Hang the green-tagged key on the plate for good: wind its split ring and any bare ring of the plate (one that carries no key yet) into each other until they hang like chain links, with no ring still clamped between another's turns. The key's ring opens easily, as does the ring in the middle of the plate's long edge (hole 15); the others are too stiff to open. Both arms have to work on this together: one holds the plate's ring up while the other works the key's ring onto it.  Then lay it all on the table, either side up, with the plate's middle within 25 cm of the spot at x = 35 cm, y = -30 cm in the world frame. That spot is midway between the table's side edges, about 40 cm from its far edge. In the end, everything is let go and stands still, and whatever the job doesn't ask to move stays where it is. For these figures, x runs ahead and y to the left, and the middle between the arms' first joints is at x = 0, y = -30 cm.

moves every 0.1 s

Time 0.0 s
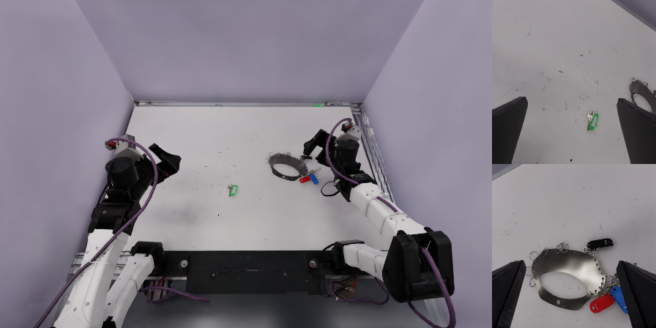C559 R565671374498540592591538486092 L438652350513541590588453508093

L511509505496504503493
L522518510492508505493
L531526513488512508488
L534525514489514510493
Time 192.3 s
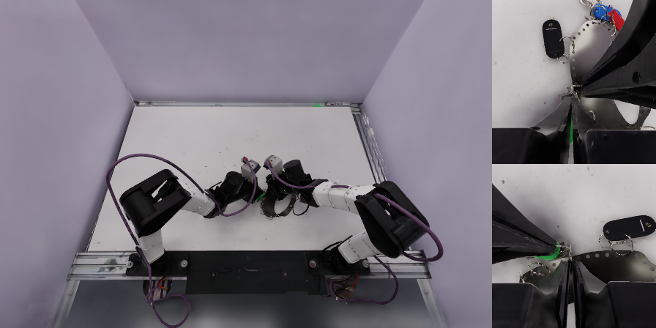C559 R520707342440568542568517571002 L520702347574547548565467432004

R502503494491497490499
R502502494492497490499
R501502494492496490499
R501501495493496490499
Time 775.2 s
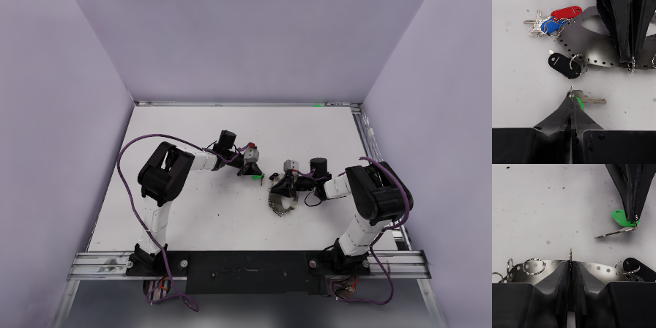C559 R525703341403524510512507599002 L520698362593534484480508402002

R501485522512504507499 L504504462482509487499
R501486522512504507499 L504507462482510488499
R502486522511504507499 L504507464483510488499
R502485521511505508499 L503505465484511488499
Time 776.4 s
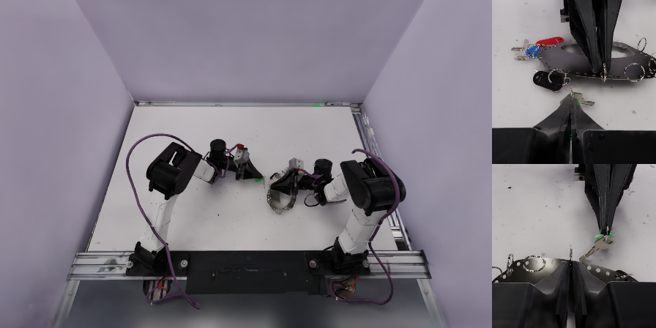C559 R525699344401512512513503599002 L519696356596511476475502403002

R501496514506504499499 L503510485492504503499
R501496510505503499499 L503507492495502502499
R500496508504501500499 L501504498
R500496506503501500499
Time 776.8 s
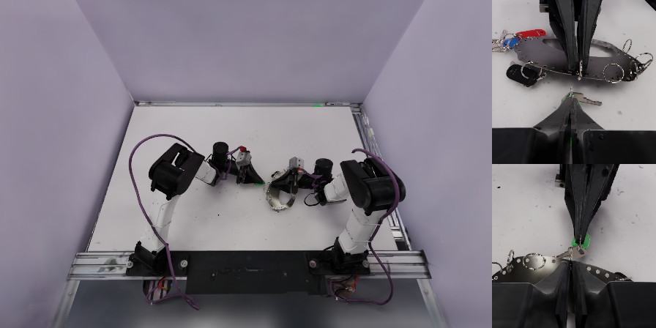C559 R525699346402512516516500599002 L520698353595511472472495404002

R500497503 L500499502
R500499501 L500499503
L500499503
L500499503
L500499503
L500499502
L500499502
L501499502
L501499502
L501499501
L501498500
L501498498
L502497497
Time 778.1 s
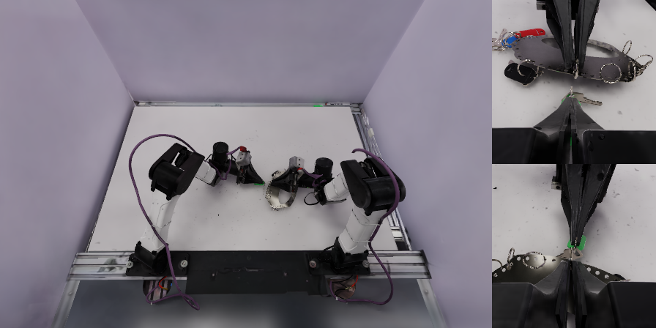C559 R525699347402512517517499599002 L520699353595511472473495404002

L502497497
L501497497
L502496497
L501496497
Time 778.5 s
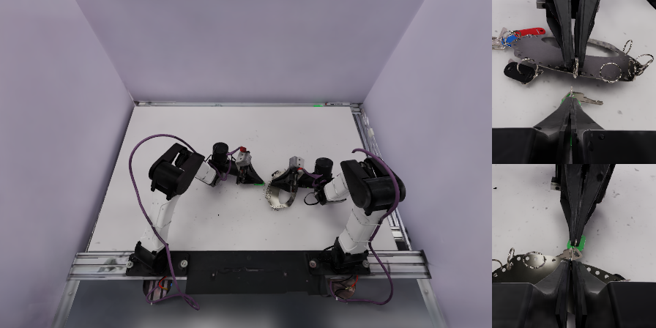C559 R525699347402512517517499599002 L520699353596511473473495404002

L502496498
L501495499
L501495501
L500495501
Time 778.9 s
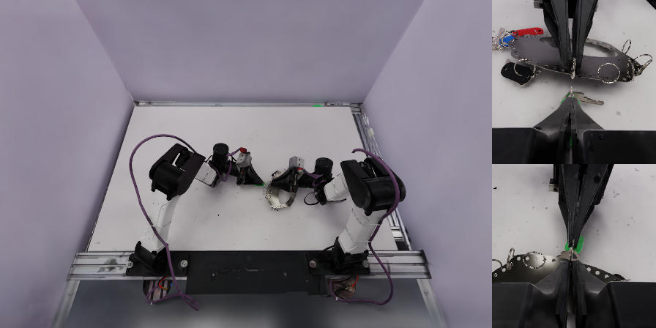C559 R525699347402512517517499599002 L520699352595511473473495404002

L500495501
L500495501
L500495501
L500496501
hold
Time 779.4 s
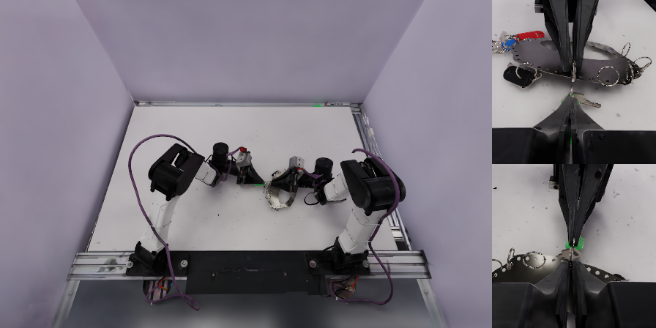C559 R525699347402512517517499599002 L521698352596511473473496404002

hold
hold
hold
L500501499
L501501498
L501501498
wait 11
R498499498500499500499
R496499497
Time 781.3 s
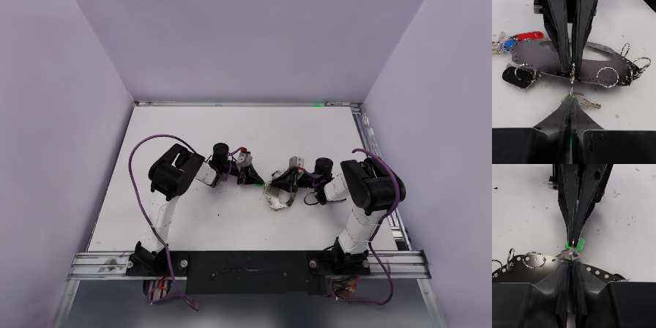C559 R525699347402512516516499599002 L521698352596511473473496404002

R496499497
R497500498
R498501499
R498500499
R498500499
R498501499
R498501499
R498501499
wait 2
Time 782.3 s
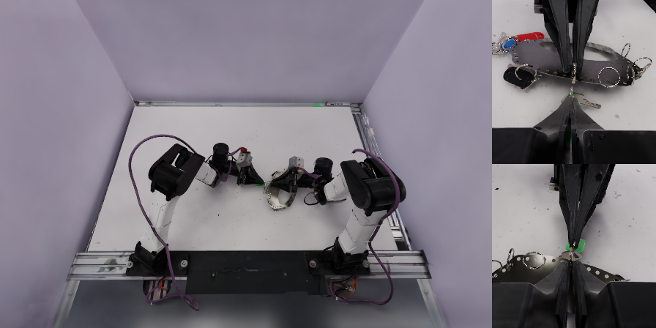C559 R524699346402512516516499599002 L521698352596511473473496404002

hold
hold
hold
hold
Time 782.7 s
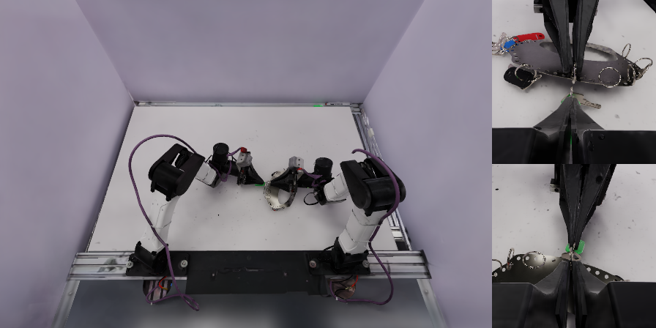C559 R524698347402511516516498599002 L521698352596511473473496404002

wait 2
R501503499
R501504499
R501504499
R501504499
R501504498
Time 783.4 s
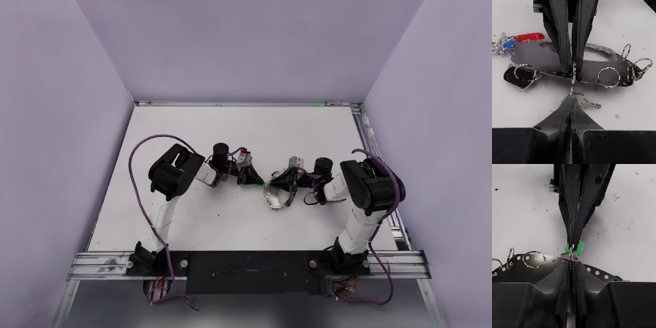C559 R524698347402511516516497599002 L521698352596511473473496404002

R501504498
R501504498
R501503499
hold
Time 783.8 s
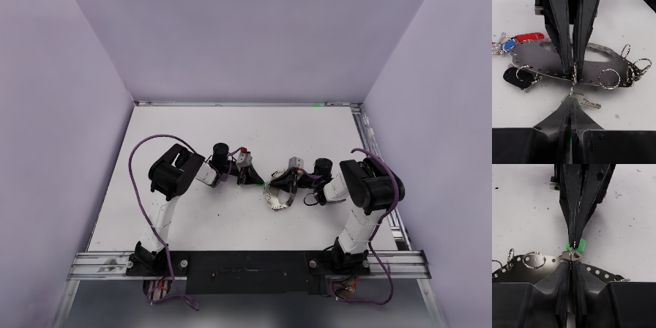C559 R524699346402512516516498599002 L521698352596511473473496404002

hold
hold
L499500500501500504499
L498500500502500508498
L497499500502500512499
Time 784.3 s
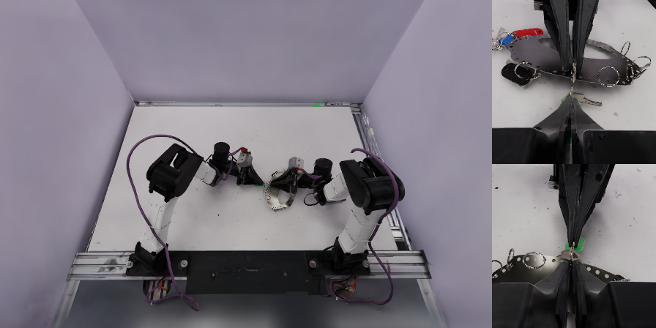C559 R524699346402512516516498599002 L520698352595515473474495404002

L497498501503501514499
L497500502503501514499
L495505500502501515499
L496507496500501512499
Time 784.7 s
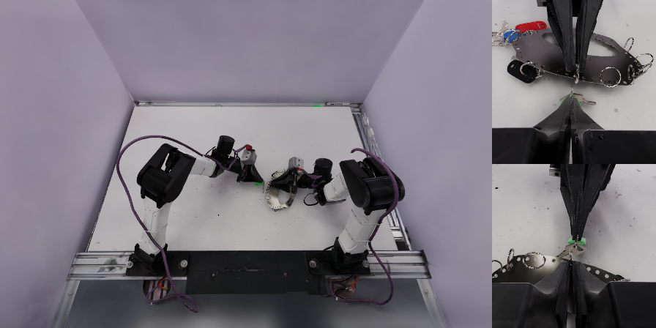C559 R524699346402512516516498599002 L520697352593527474474495403002

L498505495500501508499
L501501496501501504499
L503496499
L503494501
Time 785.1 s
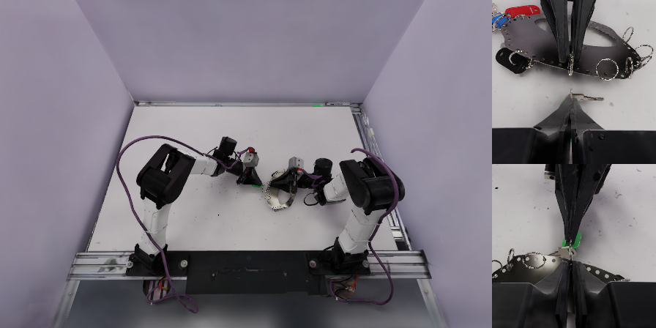C559 R524699346402512516516498599002 L520700351591532474475492404002

L503493501
L502493502
L502492501
L502492501502502499499
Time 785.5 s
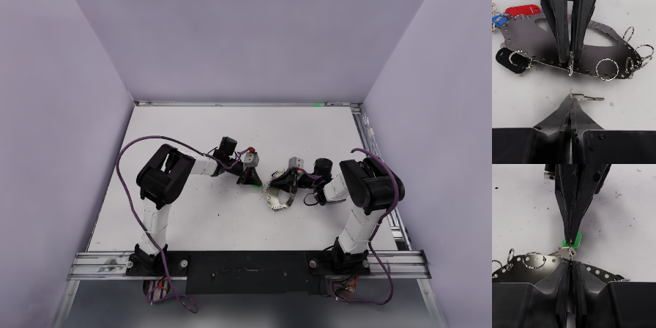C559 R524699346402512516516498599002 L520699351591533474475492404002

L502492501
L502494502
L502496501
hold
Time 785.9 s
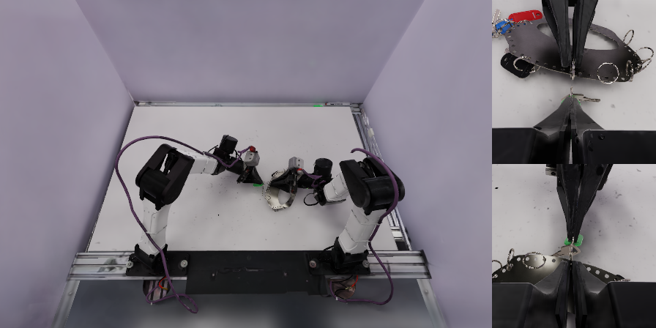C559 R524699346402512516516498599002 L520698351591533474474494404002

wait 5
L501499499
L502499499
L502499499
L502499499
